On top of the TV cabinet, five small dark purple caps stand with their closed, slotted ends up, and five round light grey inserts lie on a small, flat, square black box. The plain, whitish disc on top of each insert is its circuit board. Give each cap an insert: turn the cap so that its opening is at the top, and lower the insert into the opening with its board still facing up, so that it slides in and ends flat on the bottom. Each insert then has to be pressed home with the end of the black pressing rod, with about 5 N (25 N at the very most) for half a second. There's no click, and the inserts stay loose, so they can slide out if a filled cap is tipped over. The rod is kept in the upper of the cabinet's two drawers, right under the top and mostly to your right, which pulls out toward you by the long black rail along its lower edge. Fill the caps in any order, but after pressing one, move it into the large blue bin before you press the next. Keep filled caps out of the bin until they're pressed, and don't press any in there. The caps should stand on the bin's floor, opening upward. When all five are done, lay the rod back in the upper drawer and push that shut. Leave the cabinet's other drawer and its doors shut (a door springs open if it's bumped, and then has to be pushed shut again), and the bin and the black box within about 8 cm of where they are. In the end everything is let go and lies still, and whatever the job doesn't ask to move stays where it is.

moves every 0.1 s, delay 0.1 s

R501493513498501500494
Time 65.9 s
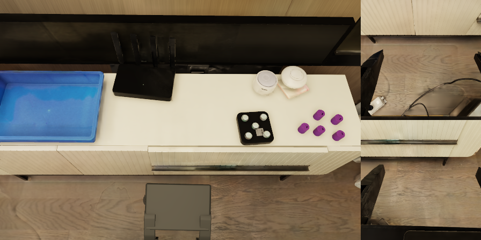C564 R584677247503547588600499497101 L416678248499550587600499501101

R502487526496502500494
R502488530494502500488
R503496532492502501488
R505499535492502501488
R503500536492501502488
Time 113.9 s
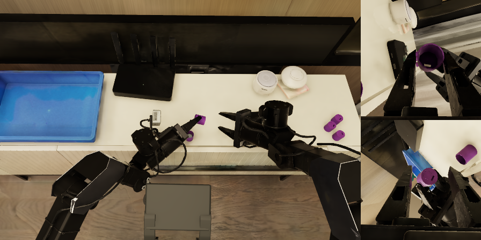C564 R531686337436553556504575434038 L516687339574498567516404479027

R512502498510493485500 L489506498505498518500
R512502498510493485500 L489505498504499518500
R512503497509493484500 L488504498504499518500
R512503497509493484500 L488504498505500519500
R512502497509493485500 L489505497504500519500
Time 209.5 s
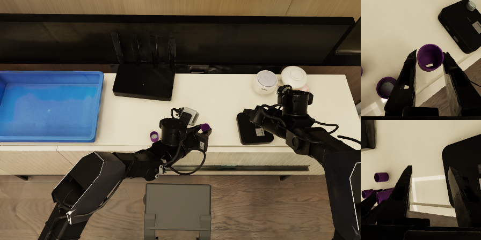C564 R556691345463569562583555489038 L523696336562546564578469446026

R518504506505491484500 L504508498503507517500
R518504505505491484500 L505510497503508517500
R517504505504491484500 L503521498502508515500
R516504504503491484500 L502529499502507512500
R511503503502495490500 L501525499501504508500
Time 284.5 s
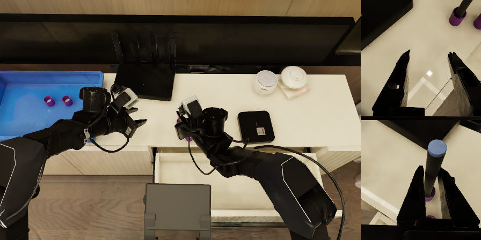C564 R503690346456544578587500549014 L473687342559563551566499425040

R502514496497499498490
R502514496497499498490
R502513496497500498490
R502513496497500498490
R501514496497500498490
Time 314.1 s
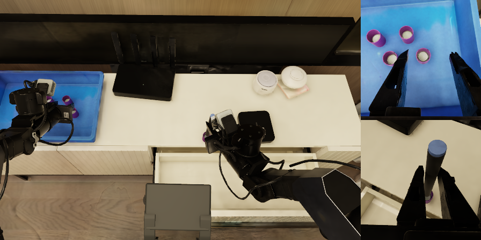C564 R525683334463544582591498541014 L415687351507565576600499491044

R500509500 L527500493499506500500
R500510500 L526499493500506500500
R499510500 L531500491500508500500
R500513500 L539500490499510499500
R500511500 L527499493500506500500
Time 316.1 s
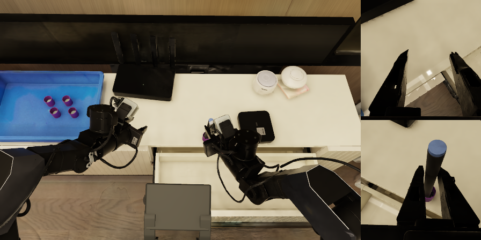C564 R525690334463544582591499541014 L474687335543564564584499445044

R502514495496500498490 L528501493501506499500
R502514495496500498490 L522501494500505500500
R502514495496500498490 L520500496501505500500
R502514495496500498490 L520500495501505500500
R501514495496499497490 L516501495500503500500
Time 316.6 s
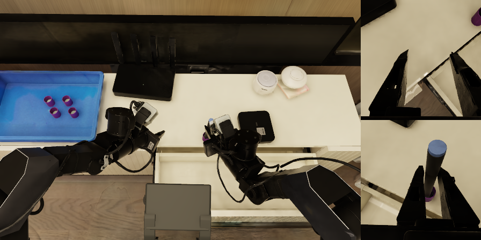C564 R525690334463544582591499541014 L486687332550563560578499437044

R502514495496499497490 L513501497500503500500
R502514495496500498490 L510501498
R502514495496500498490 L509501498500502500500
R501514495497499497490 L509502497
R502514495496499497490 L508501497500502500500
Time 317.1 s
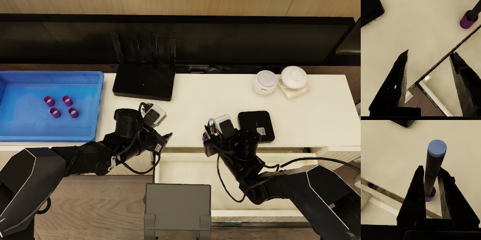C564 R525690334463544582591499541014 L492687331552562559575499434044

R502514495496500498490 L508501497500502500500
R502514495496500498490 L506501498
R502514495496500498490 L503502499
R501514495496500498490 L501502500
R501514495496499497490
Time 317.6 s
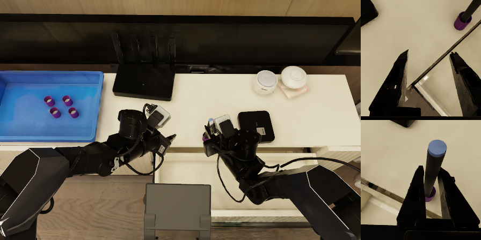C564 R525690334463544582591499541014 L494687330553562558574498433044

R502514495497499497490
R502514495496500498490
R502514495496500498490
R501514495496500498490
R501514495496500498490
R502514495496499497490
R500504499498500499490
R498495504500500500490
R497491505
R497487506
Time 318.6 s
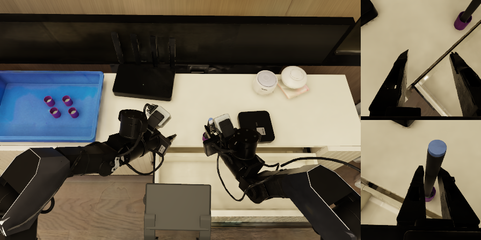C564 R525690334464545582591499541014 L494687330553562558574499433044

R497480506
R498474505
R499470504503500502490 L515504501
R498464504504500503490 L529507503
R498461505505501503490 L539511502
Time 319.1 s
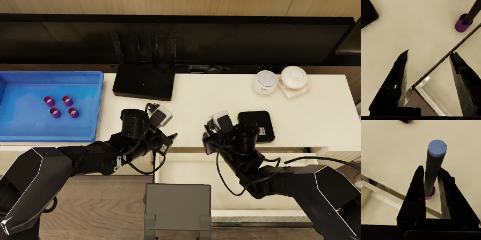C564 R524687334464549579591498542014 L497687331553562558574499433044

R511466504505501503490 L539512502
R523471502504500503490 L539510504
R533475502504501502490 L538509504
R535476502504501502490 L535510503
R531477502504501502490 L529509502
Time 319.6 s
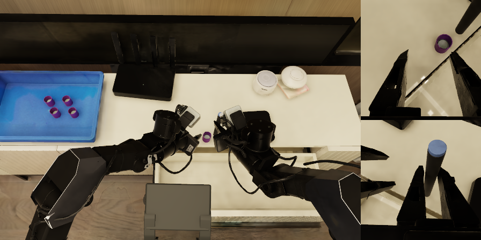C564 R532680334463548580591499543014 L514693333553562558574499433044

R527478502504502501490 L524508502
R521479502504501501490 L519506502
R514481502504500502490 L513504502
R508484503504501502490 L508505501
R503486503504501501490 L504506500
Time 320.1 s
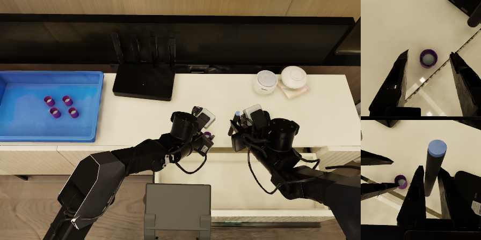C564 R542677333464548580591499542013 L524696334553562557574499432044

R499487503504500501490 L503508499
R499486504504500502490 L502507500
R499486504504500502490 L502508501
R499487504504500502490 L502508501
R499489502503500501490 L501508501
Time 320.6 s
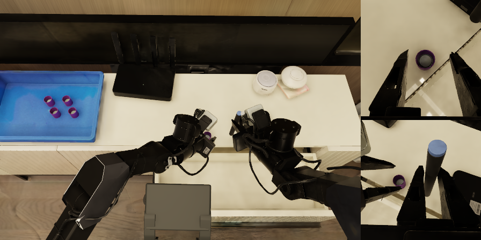C564 R542677333464547581591498541013 L525700333553562557574499432044

R499493501 L500503501
R499496501 L499500502
L499499502
L499498502
L499498502
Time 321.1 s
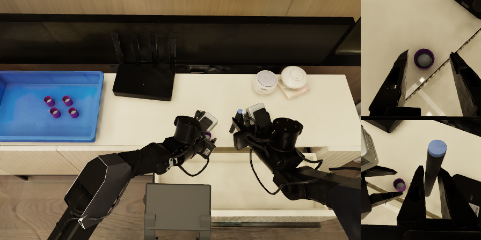C564 R542675334464545582591498541013 L525701333553562557574499432044

L499499502
L499499502
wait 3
L499505502
L499509504
L499510504
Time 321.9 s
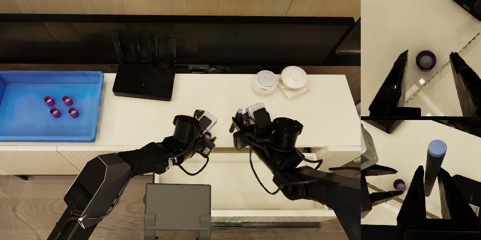C564 R542674334464545582591498541013 L525701334554562558574499433044

L500512501
L500510500
L500509500
L500507500
L500508499
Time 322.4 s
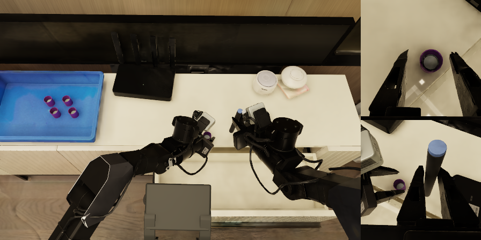C564 R542674334464545582591498541013 L525705335553561558574499433044

L500509499
L500510499
L500508499500501501494
L501505498500501501494
L500502499500501500488
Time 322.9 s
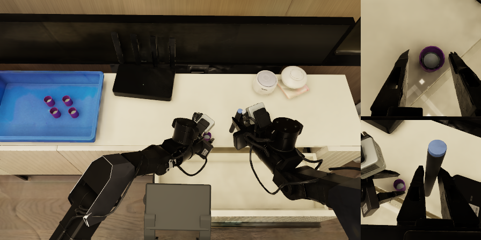C564 R542674334464545582591498541013 L525708335554562558574499433040

L500501499500501500488
L500502500500500501488
L500501500500500501488
L500501499500500501488
L500501499500501500488
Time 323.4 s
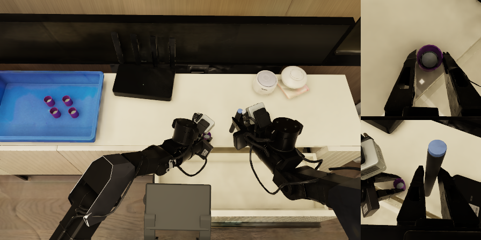C564 R542674334464545582591498541013 L525708335554562558574499433026

L500501499500500500494
L500501500500500500494
L500500500500500500494
L500500500500500500504
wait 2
L495485501
L491471501
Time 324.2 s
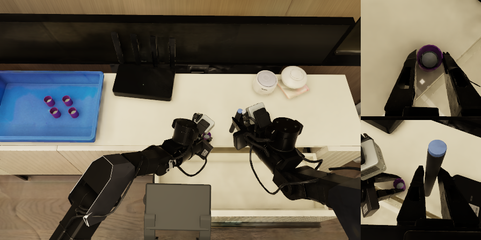C564 R542674334464545582591498541013 L525708335554562557574499432025

L488460502
R501502496496501504490 L479465505501497499500
R502503493492503507490 L471476506500495500500
R503503492491503508490 L468486506499494501500
R504500494492504508490 L465489508499493501500
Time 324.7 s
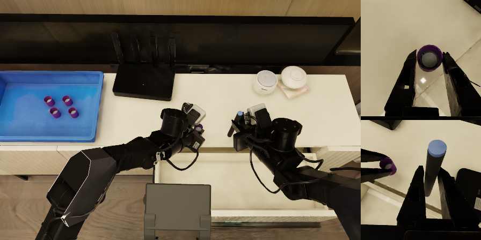C564 R542676332463549579592507539014 L515695336551562559576499435025

R505500494491505507490 L464488509499493500500
R504500493491504507490 L462487510499493500500
R503498496495502505490 L475492507500496500500
R503498496495503504490 L475492506500496500500
R504500494493505506490 L471492506499495500500
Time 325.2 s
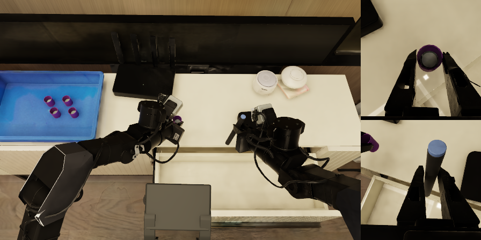C564 R543677328462556574592523531013 L500691340545564563582499443025

R503501493491505507490 L463489509499493501500
R503500496495503504490 L474490507500495500500
R503500496495503504490 L475492506500496500500
R503501494492505506490 L470496505499495500500
R504502493490505507490 L462494509499493500500
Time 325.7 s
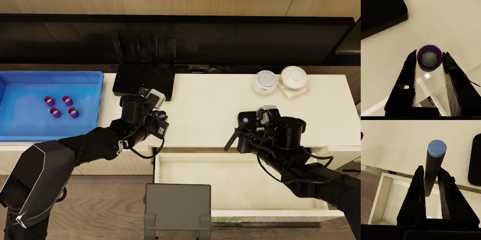C564 R543679325461561569591535521014 L487687343539565565586499449025

R503499496495503504490 L474492507500495500500
R503500496495504504490 L475495506500496500500
R503502494492505506490 L470499505499495500500
R503503493491506506490 L460501507499493501500
R503500497495504503490 L474497506500495501500
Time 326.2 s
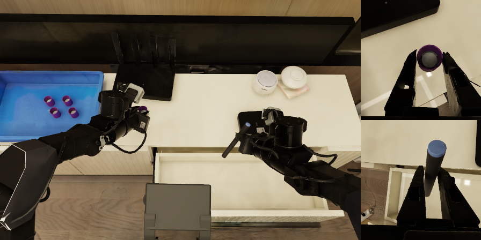C564 R544680322460566563589546508014 L472686346533565568590499457025

R503501496495504504490 L475497506501496500500
R503502494492505506490 L470499506500495500500
R504504493491506506490 L460501508500493500500
R503501496495504503490 L474498506500495500500
R503501496494504503490 L474499506500495500500
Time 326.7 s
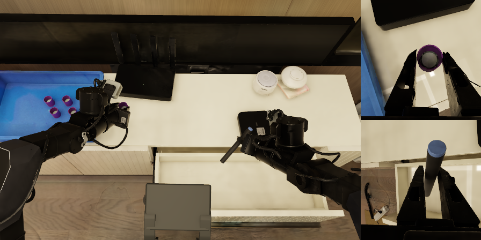C564 R545682319459571558585553495013 L458686349527566570594499465025

R503502494492506505490 L470499507500495500500
R503503494491507505490 L460499508501493501500
R502502496494504503490 L474499505501495500500
R502502496495504503490 L475499505500496500500
R503505494492506505490 L470500507500495500500
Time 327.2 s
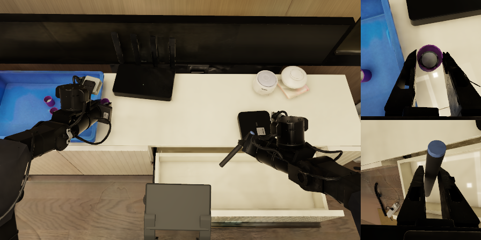C564 R545682317459574553580557481013 L445686352521565573596499472025

R503507492490507505490 L460500508500493500500
R503504496494505503490 L474499506500496500500
R502504496494504503490 L474499506501496500500
R503505494492506504490 L470500507501495500500
R503507493490507505490 L460500508500492501500
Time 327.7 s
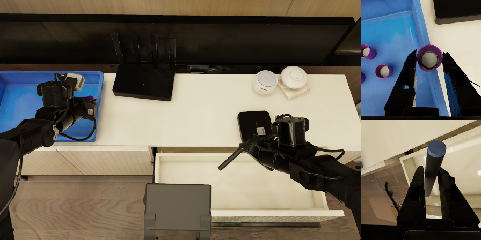C564 R546684314459578548573559467014 L431686354516565574598499479025

R502506496494505503490 L474500506500495500500
R503506496494505502490 L475500506500496500500
R503507494491507503490 L470501506500495500500
R503509492489507504490 L460502508501493500500
R502506496494504503490 L474501505501496500500
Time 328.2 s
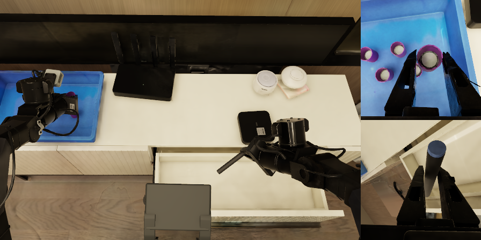C564 R547686311458581541565558451013 L416686358509565576599499488025

R503507496494505502490 L474501505500496500500
R503507494492507503490 L470500507501495500500
R503509492490508504490 L460501509501493500500
R502506495493505503490 L474502505500495500500
R502507495493505502490 L475501505500495500500
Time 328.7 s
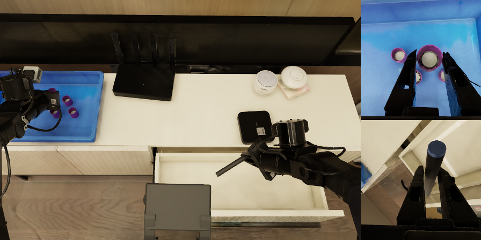C564 R547689309457583535556555438013 L402686361503564577600500497025

R502507494492507503490 L470500506501495500500
R503509493490508503490 L460500508501493500500
R503507495493505502490 L473502505500495500500
R502507495493505502490 L475503505500496500500
R502508494491508503490 L470504507501496500500
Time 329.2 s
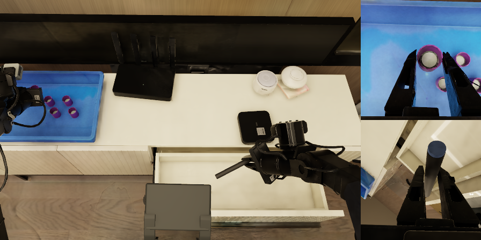C564 R548691306457585529547549426013 L388686364497563577600499505025

R503509493490508503490 L463503507501494500500
R504511492489509503490 L470518505500495500500
R504512491487511503490 L479529504501496500500
R503510493490508502490 L487526503
R502510494492507502490 L494531499
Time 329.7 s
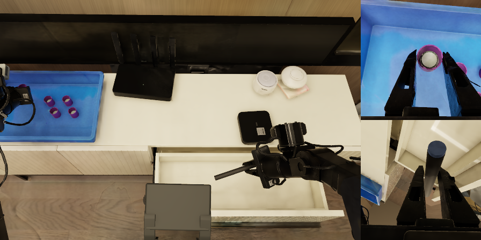C564 R549695303456587521532537413013 L376692367491561579599499511025

R502509494492507502490 L498528500
R503508494492506502490 L500527500
R503508494493505501490 L501526499
R502506497495504501490 L502518500
R502507495493506501490 L502512500
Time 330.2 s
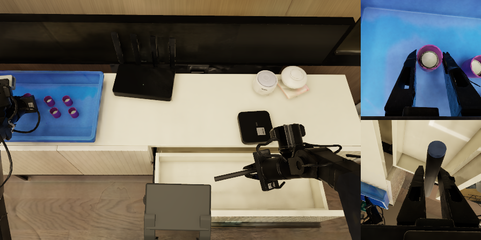C564 R549698301456588516522528406013 L374704366491562578599499512025

R502509493491509502490 L502508501
R503510493490508502490 L502507501
R502507495494505501490 L502506500
R502507495494504500490 L502504500
R502506495494505500490 L502501501
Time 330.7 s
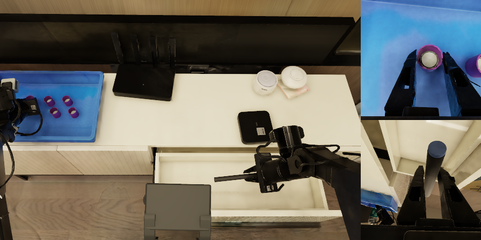C564 R550701299455589510511517402013 L374708366491562578599499512025

R502507494493506501490
R503508494492507501490 L502501501
R502507495494505500490 L502502500
R502505497496502500490 L502502500
R501502499
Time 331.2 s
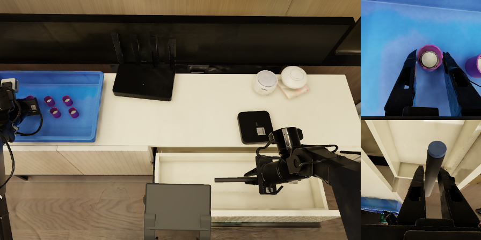C564 R550703298455589506502508400013 L374708366491561578599499512026

hold
hold
hold
L500501500500500500515
L500501500500500500515
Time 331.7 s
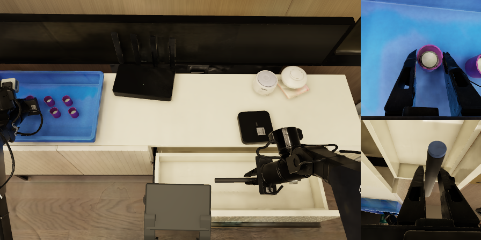C564 R551703297455589505502507400013 L375708367490561578599499513028

L500500500499500500510
L498497500
L498497500
L498498500
L499484500
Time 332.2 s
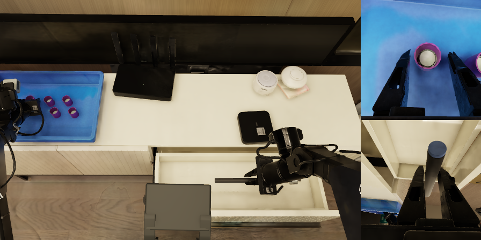C564 R551703297455589505502506400013 L375709366491562578599499512039

L499469500
L499459502
L499456499503500501500
L501460493
L501470492
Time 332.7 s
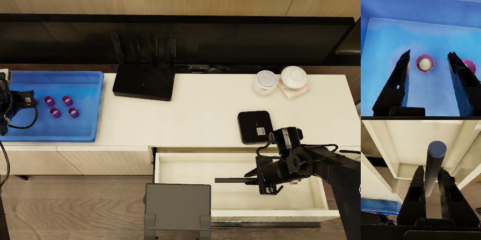C564 R551703297455589505502506400013 L376695366491561578599499512039

R493513500 L503477485502501501500
R486527501 L506483478503501500500
R483533499 L507486474503501500500
R482536496 L509484472504501501500
R481537497 L510486467504501501500
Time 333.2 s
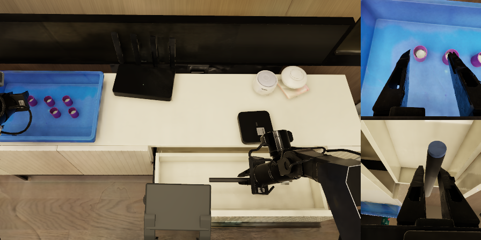C564 R547711299455589506500508400013 L379684358492558581599499511039

R482536497 L510489467504501501500
R482536496 L510489467504501501500
R482537497 L511488466504501500500
R482536497 L511488467504501500500
R485532496 L509489471504500501500
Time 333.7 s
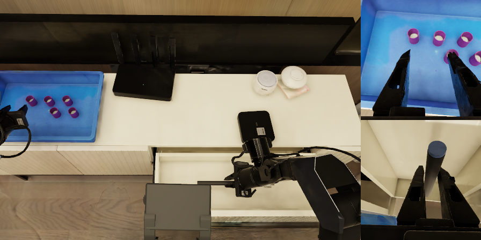C564 R539726300454589506501507400013 L384679342493551585600499509039

R488526497 L507492476503500501500
R490520499 L506494480503500501500
R491515500 L504494484
R493512499 L503496487502500500500
R494510500 L502496490
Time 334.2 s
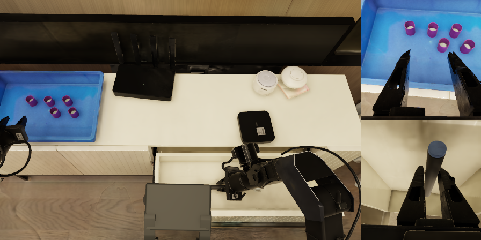C564 R534736299455589504501506400013 L388675332493547588600499508039

R495508500 L502497492
R496505500 L501497495
R496505500 L500497498
R496506501
R495507501
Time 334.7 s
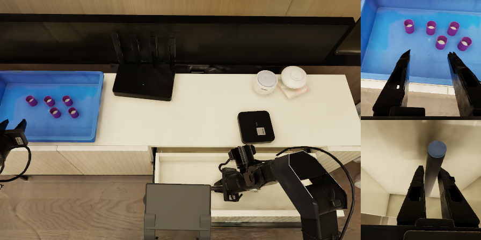C564 R533739299455589504501505400013 L389674330493546588600499508039

R496506500
R497504500
R498502501
R498500501
hold
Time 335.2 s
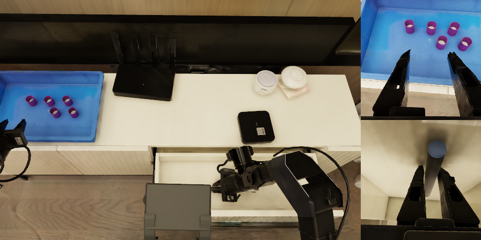C564 R532741299455589504501505400013 L388674330493546588600499508039

hold
hold
hold
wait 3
R500500500501500500520
R500500500501500500520
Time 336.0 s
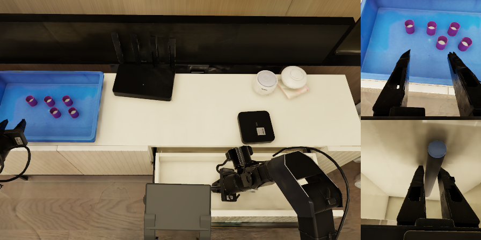C564 R531741299455589505501506400015 L388674330493546588600499508039

R501500499500500500516
hold
hold
hold
hold
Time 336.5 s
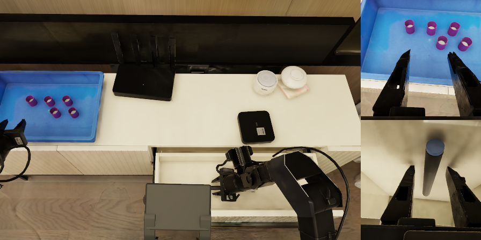C564 R531741299454589505501507400032 L388674330493546588600499508039

R511479499
R521459498
R529442503
R530436507503501500500
R529437505503501500500
R528439503504501500500
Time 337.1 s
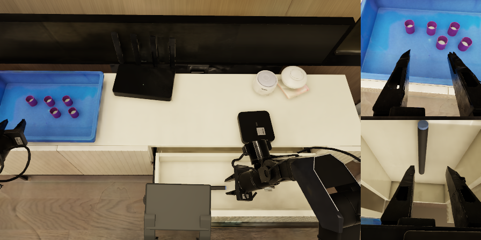C564 R541723296455589502502503400032 L388674330493546588600499508039

R519450495508502497468
R512459486511503494468
R499473472512503492482
R491482467513503491500
R487488471511501494500
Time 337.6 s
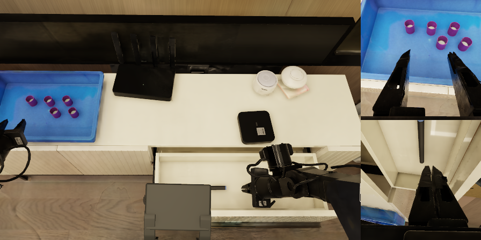C564 R548707290466593515498516401000 L388674330493546588600499508039

R486490470510500495500
R487491468512501492500
R487493468509500494500
R485494468510499494500
R487497467512501491500
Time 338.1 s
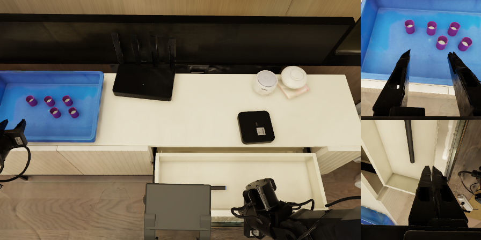C564 R544705276482593533497533406000 L388674330493546588600499508039

R486499470507499494500
R488515480505498495500
R493530489507500493500
R497534487503500492500
R499537490502499492500
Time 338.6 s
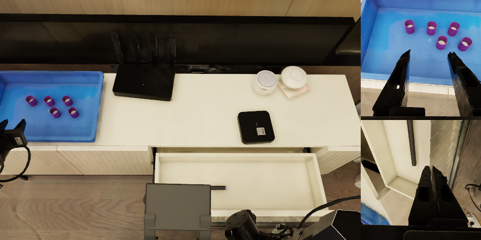C564 R541709268494587548497548413000 L388674330493546588600499508039

R499539499505500493500
R501529503504499494500
R504518504502499495500
R503505512505500498500
R502501515506500500500
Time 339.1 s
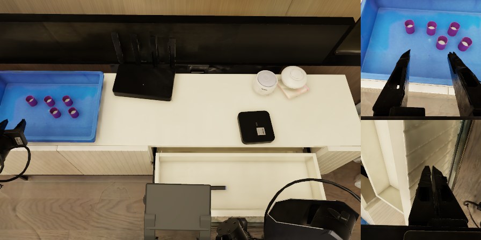C564 R540720270499583556500556417000 L388674330493546588600499508039

R502501514506500499500
R502500516507502499500
R501498522509503501500
R501496526510504501500
R501495535510505502500
